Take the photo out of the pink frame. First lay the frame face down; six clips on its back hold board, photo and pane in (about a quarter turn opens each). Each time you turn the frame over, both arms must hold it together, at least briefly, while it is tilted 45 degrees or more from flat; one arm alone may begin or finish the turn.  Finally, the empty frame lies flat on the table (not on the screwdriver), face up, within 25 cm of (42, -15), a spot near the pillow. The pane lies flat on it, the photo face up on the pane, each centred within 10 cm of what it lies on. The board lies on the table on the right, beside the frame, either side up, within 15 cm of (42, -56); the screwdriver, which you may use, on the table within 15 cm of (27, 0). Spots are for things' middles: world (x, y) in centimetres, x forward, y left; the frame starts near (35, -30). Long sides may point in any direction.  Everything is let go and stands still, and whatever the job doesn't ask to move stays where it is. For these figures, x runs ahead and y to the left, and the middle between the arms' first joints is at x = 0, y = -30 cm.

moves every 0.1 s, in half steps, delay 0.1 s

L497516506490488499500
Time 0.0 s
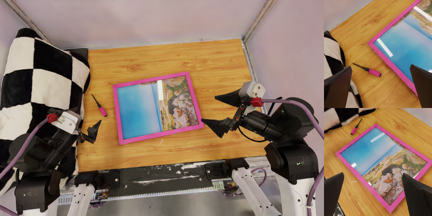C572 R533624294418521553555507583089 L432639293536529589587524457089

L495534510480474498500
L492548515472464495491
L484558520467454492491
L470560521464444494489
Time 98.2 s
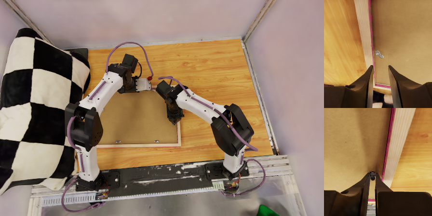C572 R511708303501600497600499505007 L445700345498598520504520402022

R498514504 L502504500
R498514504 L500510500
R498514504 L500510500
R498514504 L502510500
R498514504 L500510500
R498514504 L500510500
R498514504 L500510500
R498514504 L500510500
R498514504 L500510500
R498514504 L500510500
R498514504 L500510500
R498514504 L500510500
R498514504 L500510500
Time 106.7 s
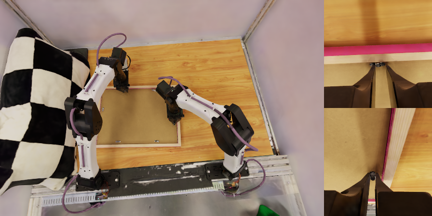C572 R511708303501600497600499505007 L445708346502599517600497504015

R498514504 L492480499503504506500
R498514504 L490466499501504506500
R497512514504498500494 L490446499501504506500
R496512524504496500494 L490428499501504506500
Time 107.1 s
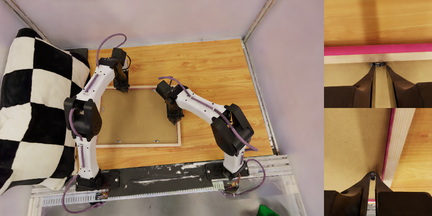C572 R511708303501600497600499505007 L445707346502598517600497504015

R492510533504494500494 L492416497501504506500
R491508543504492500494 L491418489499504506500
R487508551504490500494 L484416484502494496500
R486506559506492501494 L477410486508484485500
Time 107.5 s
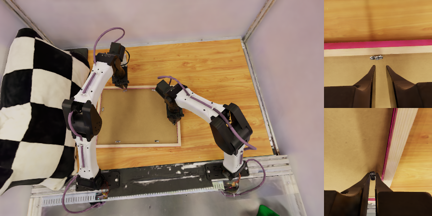C572 R511708303502600495600499507007 L445700348502598520600497504015

R485504565508492501494 L475394491517474474500
R487504567510492501494 L472374495524466466500
R490494557512492499494 L475362505530462461505
R493482548512494497494 L485364512532462459505
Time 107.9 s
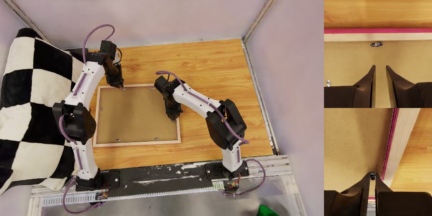C572 R510708308502600493599499510007 L440691347509596526597486517015

R496474540515496493494 L491370509533464457506
R496464536513496491494 L492376503531466457500
R507442531514496485494 L488370497531466455500
R519424530512498481494 L485360494533468455500
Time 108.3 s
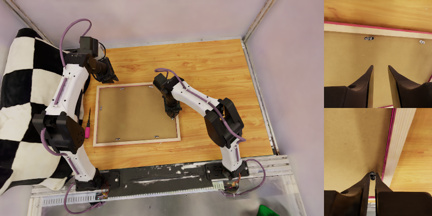C572 R509706310504600494599497511007 L437679348520590540589466532021

R532408523513498475494 L485354492535470453500
R540398518511498471494 L485352490537470454500
R559408512509498471494 L488356485535474453506
R573418510507498473494 L490358481535476455506
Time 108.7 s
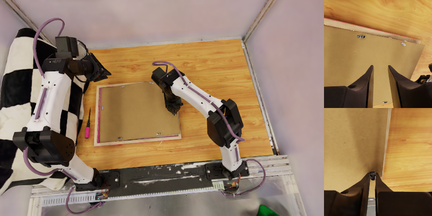C572 R512695313513599499599488511007 L432663347529578555574445540022

R572440506504498478494 L496380483530484465505
R590444505504498480494 L496384477528486465500
R607442511506496483494 L497384470528490465500
R612442508508496485494 L494390465528490467500
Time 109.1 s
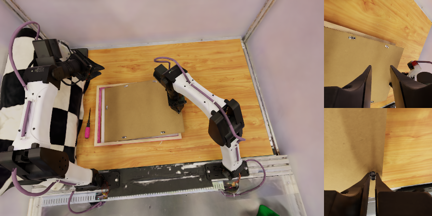C572 R519693314518598498598482510007 L430651345535567566559430540027

R618446506507494487494 L492382461530490467505
R616452506507492489494 L494376461532490467505
R610460507505490490494 L496378461531492469500
R605464513507490493494 L497382451531494469500
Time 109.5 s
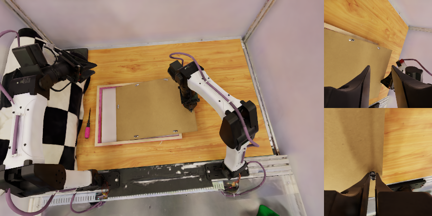C572 R535689315522598497597479508007 L427640341538554575545419536032

R601466515507490493494 L500384442531496469500
R601468513509490493494 L503386430532498467500
R575468510509490493494 L508404445525502476500
R575470510509488495494 L508404443527502477506
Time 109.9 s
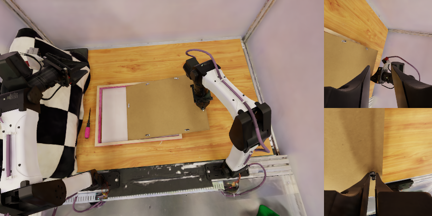C572 R548689316522597496597478508007 L425628334540540582531410529031

R579472512509488495494 L508404441527504477506
R591476512506490497494 L503404430527502473505
R577474510507492495494 L506412440524502480500
R579476512508492497494 L515414431526506483500
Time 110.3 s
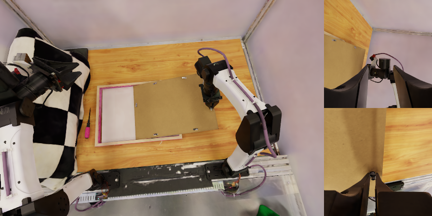C572 R559689317522598497597478508007 L423619327542528586520404522038

R578480508506490497494 L524422424524508482500
R588484509506490499494 L522428410522510480500
R573480510506490497494 L520436426520508486500
R573482510508490499494 L524432422523510488507
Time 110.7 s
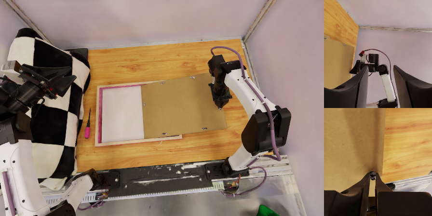C572 R570690318521598496598479507007 L424611317545517588512402513038

R573486510508488499494 L526438420522512486507
R583488511508490501494 L524440408520510482505
R569486511508492499494 L522446424517510488500
R573488514508492501494 L522454448515508493500
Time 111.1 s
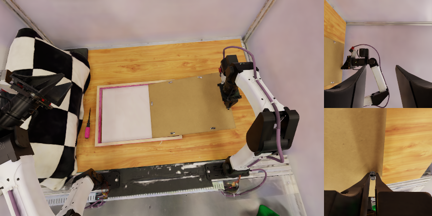C572 R580691318519598496598481507007 L426605307547507588504400506044

R575490514506490501494 L519470472510508499500
R581492514506488503494 L509488487504506498500
R593500516506490503494 L507492491
R595508518506490505494 L505494490
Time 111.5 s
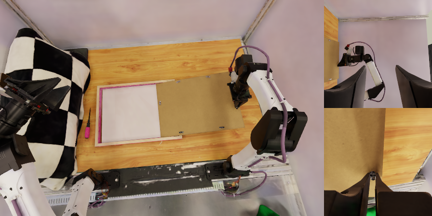C572 R591692319518598498598483507007 L428602305550503586503400502044

R581512518504488504494 L505494492
R578524524503488508494 L503494494
R579528528503488508494 L503496494
R571520532503490506494 L503496494
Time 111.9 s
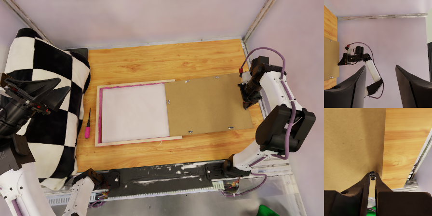C572 R602697319511599497599489508007 L428602304551503586503400501044

R579520534505490507494 L500496496
R580518539508490505494
R570514538508490505494
R566516537508492505494
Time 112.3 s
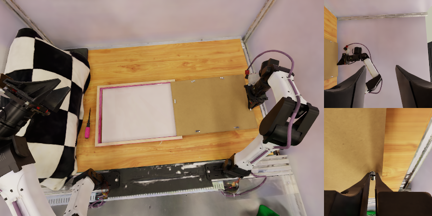C572 R612703321505600495600495508007 L428601304551502586503400501044

R557512536508490503494
R551508533508492503494
R545506531508492503494
R537498526508494501494
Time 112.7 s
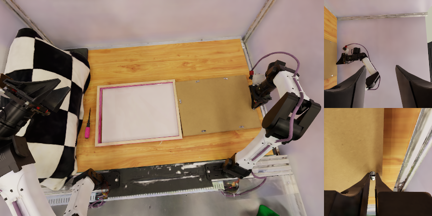C572 R618708323501600495600499509007 L428601304551502586503400501044

R532496523508494499494
R522496522506494501494
R522498524506494501494
R524500525506494501494
